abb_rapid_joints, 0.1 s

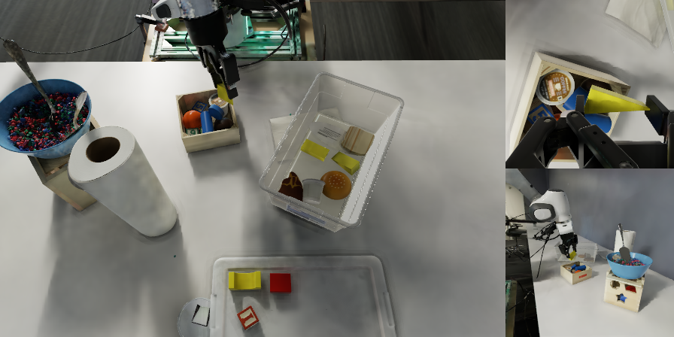R joints 3 -26 0 -161 22 152 41, 425 38 127, 29 19 -94, 78 53 35, 63. Camera 918 110 670, -48 -2 -88, -1 100 -1
MoveAbsJ [2.8,-25.7,-0.3,-161.3,21.9,152.1,41.1], vmax, fine, tool0;
g_MoveTo 63.4;

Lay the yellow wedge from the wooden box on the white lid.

MoveAbsJ [2.6,-25.9,-0.2,-160.9,21.7,151.3,41.3], vmax, fine, tool0;
g_MoveTo 24.0;
